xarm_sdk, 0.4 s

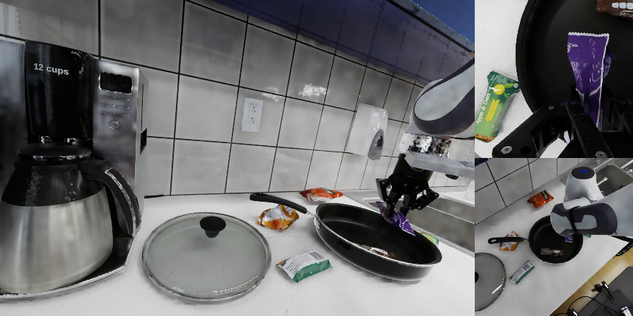R 515 -134 102, 3 2 -100, 61 80 4, 26. Camera 246 470 297, 90 -39 -20, -37 -92 14
arm.set_servo_cartesian([514.8, -133.8, 101.9, 177.9, 0.6, 142.7])
arm.set_gripper_position(257)

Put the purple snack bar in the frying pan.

arm.set_servo_cartesian([553.1, -101.0, 77.7, 180.1, 0.0, 131.1])
arm.set_gripper_position(0)
